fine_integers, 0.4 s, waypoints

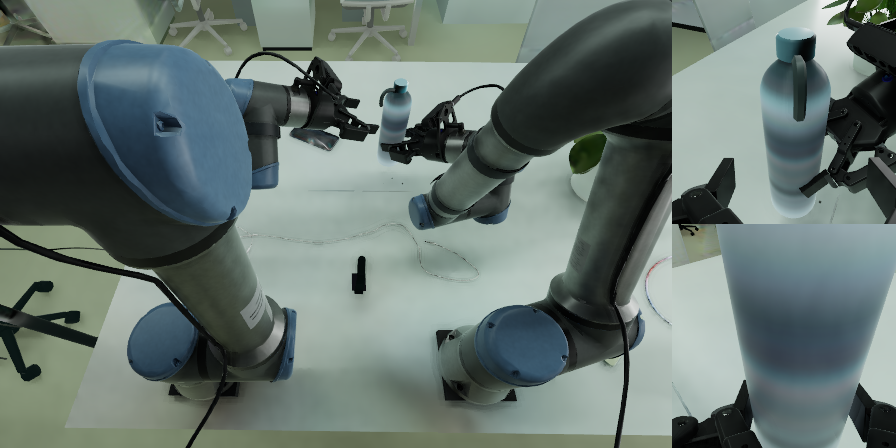R 519 -128 141, 57 69 -44, 77 -64 -1, 62. L 487 -58 245, 38 -81 -44, -90 -43 1, 87. Camera -108 -1 761, 51 2 -86, 1 -100 -1
51896,-12826,14121,-21223,-9892,-13122,6224,48682,-5767,24526,19192,-12123,11900,8732

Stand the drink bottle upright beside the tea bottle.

51893,-12810,14163,-21197,-9913,-13133,2213,51947,-12668,20716,19197,-12116,11902,8711
